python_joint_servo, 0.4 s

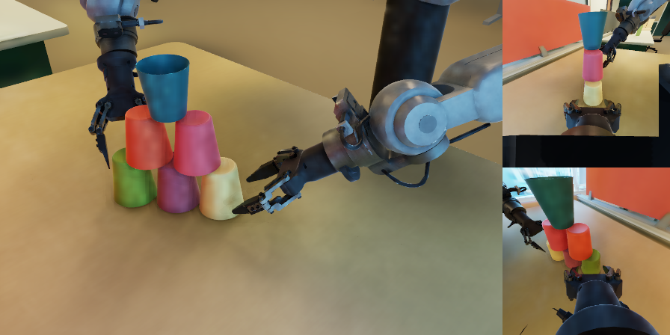R joints 12 46 -84 62 70 0 -31, 628 -158 52, 36 62 -70, 87 -50 0, 80. L joints 28 -53 28 -76 -29 16 27, 547 33 37, 41 -70 -59, -87 -50 -1, 86. Camera 946 448 496, -58 -58 -58, -70 71 0
right.servo_j([0.202, 0.801, -1.473, 1.078, 1.221, 0.008, -0.537])
right.gripper.move(0.080)
left.servo_j([0.484, -0.933, 0.483, -1.322, -0.506, 0.271, 0.467])
left.gripper.move(0.086)

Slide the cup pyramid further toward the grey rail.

right.servo_j([0.154, 0.780, -1.458, 1.016, 1.228, 0.136, -0.610])
right.gripper.move(0.079)
left.servo_j([0.715, -0.946, 0.342, -1.546, -0.555, 0.387, 0.113])
